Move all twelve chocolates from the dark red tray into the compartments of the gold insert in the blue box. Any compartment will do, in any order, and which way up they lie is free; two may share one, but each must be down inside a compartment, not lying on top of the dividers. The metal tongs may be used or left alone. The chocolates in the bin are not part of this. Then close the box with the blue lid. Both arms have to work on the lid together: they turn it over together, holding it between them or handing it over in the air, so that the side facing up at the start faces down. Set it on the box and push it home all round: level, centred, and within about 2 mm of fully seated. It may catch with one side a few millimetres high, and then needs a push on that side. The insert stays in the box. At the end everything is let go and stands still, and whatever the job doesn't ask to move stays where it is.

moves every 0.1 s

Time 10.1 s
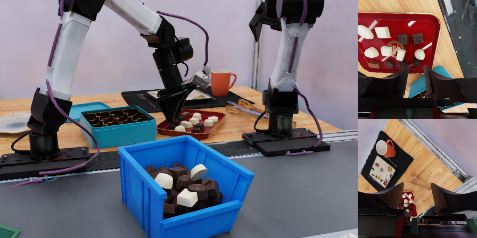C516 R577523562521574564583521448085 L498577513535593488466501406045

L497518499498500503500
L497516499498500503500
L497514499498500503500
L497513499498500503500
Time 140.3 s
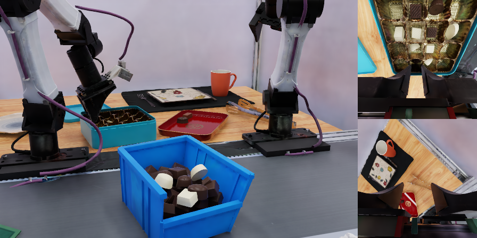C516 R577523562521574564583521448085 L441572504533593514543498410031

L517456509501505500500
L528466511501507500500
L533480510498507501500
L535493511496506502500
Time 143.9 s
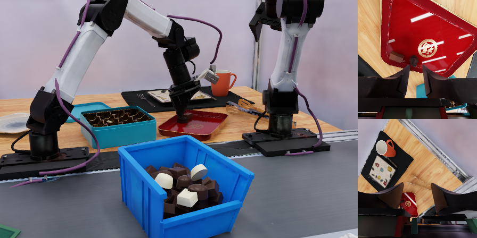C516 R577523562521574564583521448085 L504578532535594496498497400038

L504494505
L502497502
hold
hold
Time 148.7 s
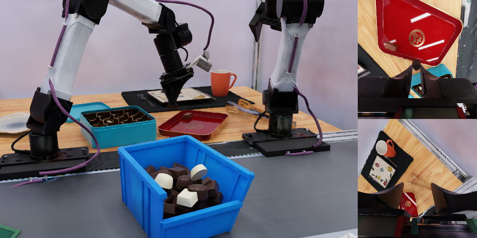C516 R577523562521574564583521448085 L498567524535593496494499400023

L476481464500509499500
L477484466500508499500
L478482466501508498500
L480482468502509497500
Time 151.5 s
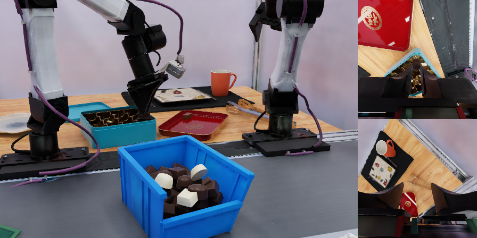C516 R577523562521574564583521448085 L478567498535593491479499402023

L502506500
L502513499
L502516499
L500519498
L499516499
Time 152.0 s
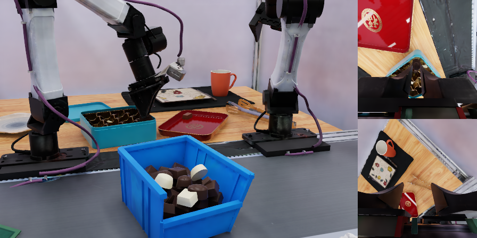C516 R577523562521574564583521448085 L479569498536593492478500402023

L499512500
L498510499498498501500
L497509498498498502500
L497509498498498502514
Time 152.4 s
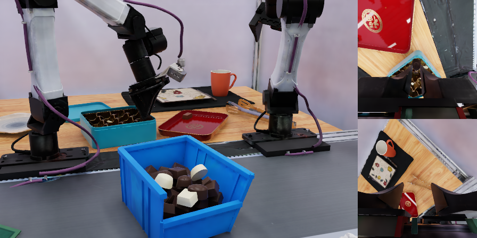C516 R577523562521574564583521448085 L480569498536593492478501403023

L497509497498499502507
L497509498498498502500
L497506498
L499503499
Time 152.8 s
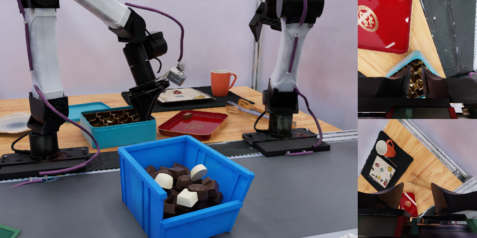C516 R577523562521574564583521448085 L479571497535593491478499402030

hold
hold
L500489502500497500500
L501477505500495500500
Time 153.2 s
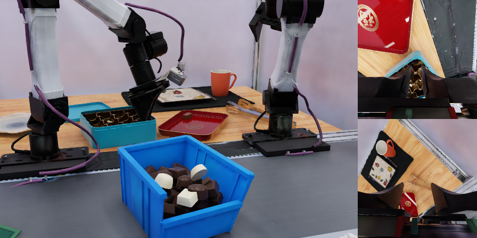C516 R577523562521574564583521448085 L479571497535593491480498402030

L506470513500488500500
L513463521501482500500
L516471529501476500500
L515484533500473502500
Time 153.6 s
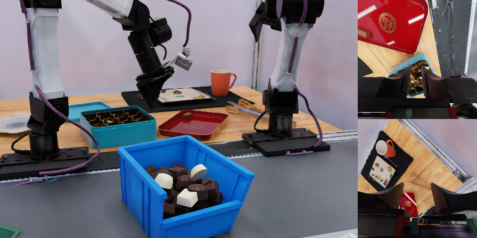C516 R577523562521574564583521448085 L484563502539592496492499400030

L513496536500471503500
L514500540500470503500
L516499545502469502500
L520497549504469500500
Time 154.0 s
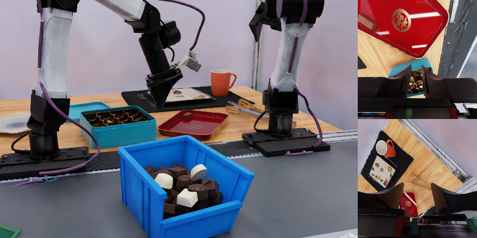C516 R577523562521574564583521448085 L489566510534594502520494402030

L521497550506469500500
L520497550506469500500
L520498551506469500500
L520498551506468500500
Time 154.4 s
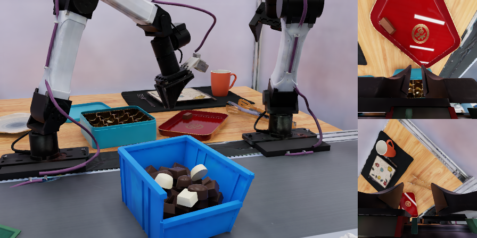C516 R577523562521574564583521448085 L495568520531595510542495410030

L519499551506468500500
L518499550506468500500
L517498550506468500500
L514498549505469500500
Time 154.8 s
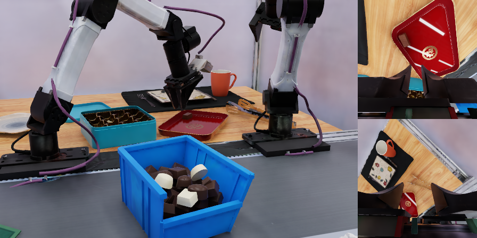C516 R577523562521574564583521448085 L504572533527594520568497427030

L507495537505476501500
L503497532504478502500
L500497527503480503500
L503497529504480502500
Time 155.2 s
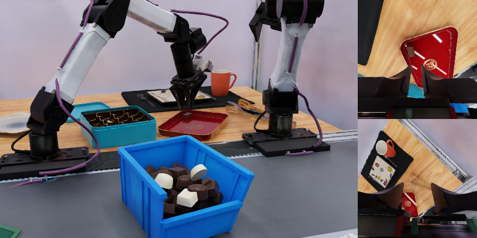C516 R577523562521574564583521448085 L508574540523594526581497441030

L500497524503484502500
L496499520503488503500
L495498518503492503500
L496497518504494502500
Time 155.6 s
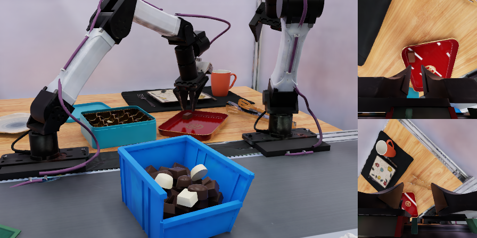C516 R577523562521574564583521448085 L510576543520594527585497448030

L496498518504496502500
L496498517504496502500
L497498519505497502500
L496497518505497502500
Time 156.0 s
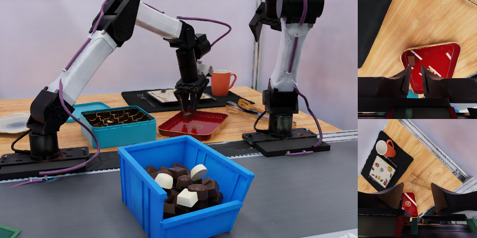C516 R577523562521574564583521448085 L511579544519595526586497449030

L496495517505497502500
L495492516505497502500
L495490516505497501500
L494490515505497501500
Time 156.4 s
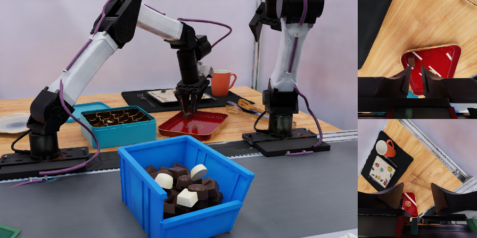C516 R577523562521574564583521448085 L511579545519595526586497449030

L494490514505497502500
L495491512504498502500
L497494508503499501500
L498499502
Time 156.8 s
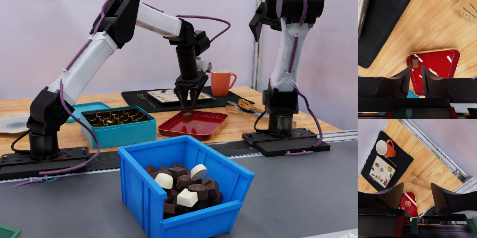C516 R577523562521574564583521448085 L510576549518593531588499452030

L497503498
L498503497
L498503497
L498503497
L499503497
L499503498
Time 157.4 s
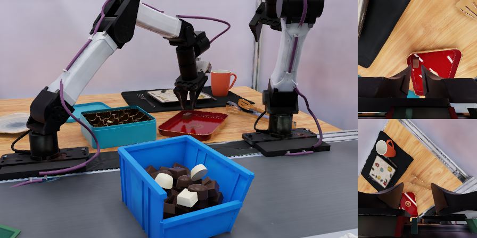C516 R577523562521574564583521448085 L510577549517593531588500452030

L500502498
L500501499
hold
hold
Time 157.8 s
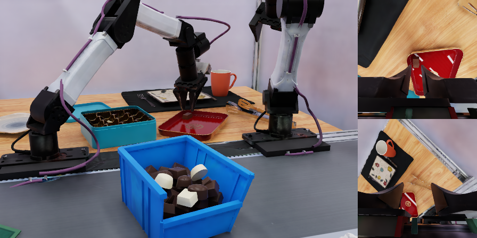C516 R577523562521574564583521448085 L509577548516594531588500452030

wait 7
L501502501
L501505502
L501506502
L501509502
L500511501
L500511501
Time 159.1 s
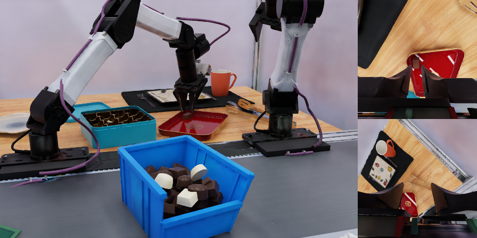C516 R577523562521574564583521448085 L509579548516594531587500451030

L500509501
L501507503
L502506503
L501506502
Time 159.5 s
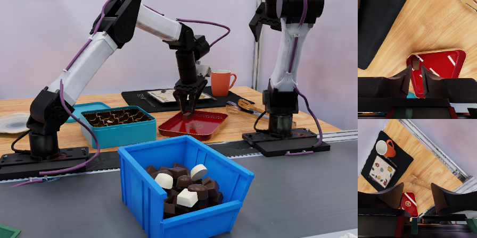C516 R577523562521574564583521448085 L509580549517594531587500451030

L501505502
L500505501
L500506501
L500506501
L500505501
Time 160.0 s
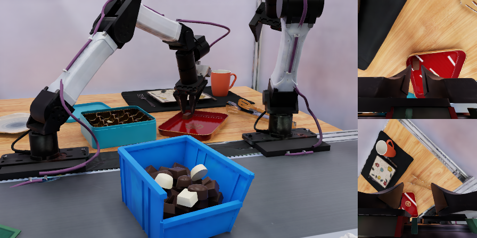C516 R577523562521574564583521448085 L509580549517593531587500451030

L500505501
L499504500
L499502500
hold
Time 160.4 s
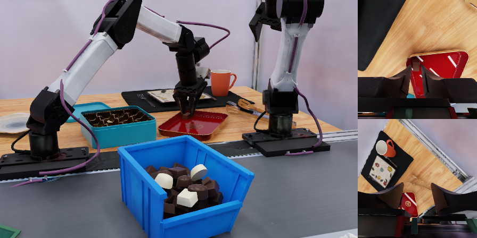C516 R577523562521574564583521448085 L509581549517594531587500452030

hold
hold
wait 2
L501499500500500500480
L501499500500500500480
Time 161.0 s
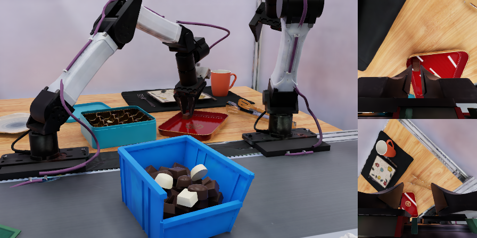C516 R577523562521574564583521448085 L509581549517594531587500452022

L501499500500500500485
L501499500500500500491
L501499500500500500491
L501499500500500500491
L500486499
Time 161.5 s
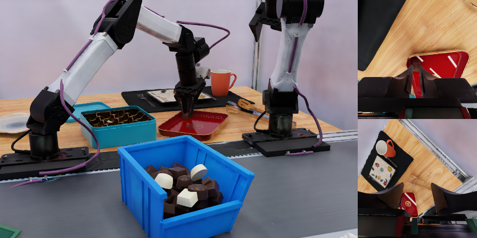C516 R577523562521574564583521448085 L509581549516594531587501452019

L499473499
L492463495500504500490
L484458492501508500490
L472461484500511500490
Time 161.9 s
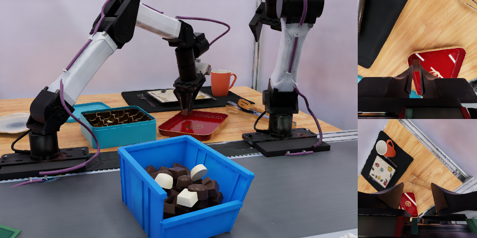C516 R577523562521574564583521448085 L507577548516594529586501448019

L463459481501512499490
L460459480502513498490
L463463482503514497490
L466470483503514496490
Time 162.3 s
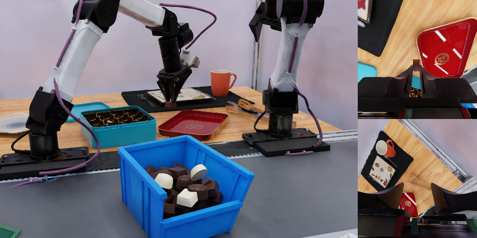C516 R577523562521574564583521448085 L494569542518595526580501440019

L467476482503515496490
L466480481503515496490
L466480482503515496490
L466482483504515495490
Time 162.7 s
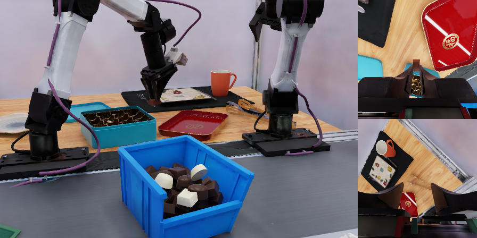C516 R577523562521574564583521448085 L482566536521595522573500431019

L467484483504515495490
L466488481503516496490
L467489480503516496490
L467491480503516496490
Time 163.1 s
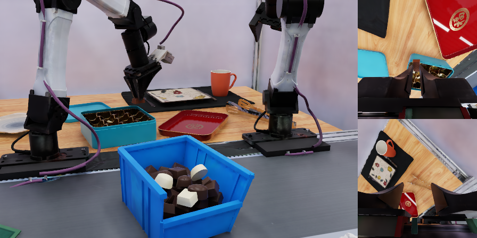C516 R577523562521574564583521448085 L469564530525595520564500423019

L466492479502516496490
L466493479502516496490
L467493478502516497490
L477495480501513497490
